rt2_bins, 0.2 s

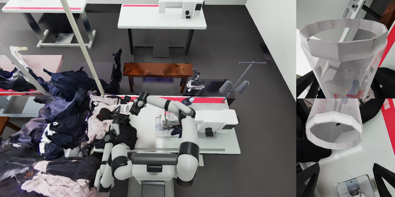R 439 140 266, 12 33 -94, 94 -34 0, 83. L 453 243 224, 96 -27 -5, -17 -45 -88, 72. Camera -129 19 1349, 52 2 -85, 3 -100 0

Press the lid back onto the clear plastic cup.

0 128 128 128 127 128 128 0 128 128 128 128 128 128 62
